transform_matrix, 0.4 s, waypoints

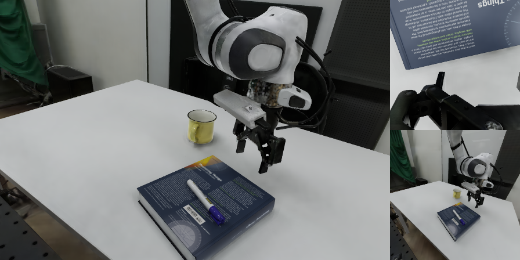R 580 -175 75, -4 2 -100, 49 87 0, 84. Camera 75 -318 429, 75 46 -48, 56 -83 7
matrix: -0.872 0.489 -0.035 0.580 0.488 0.872 0.024 -0.175 0.042 0.004 -0.999 0.075; gripper: 0.084

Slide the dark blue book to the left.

matrix: -0.589 0.804 -0.081 0.524 0.797 0.595 0.105 -0.203 0.133 -0.003 -0.991 0.084
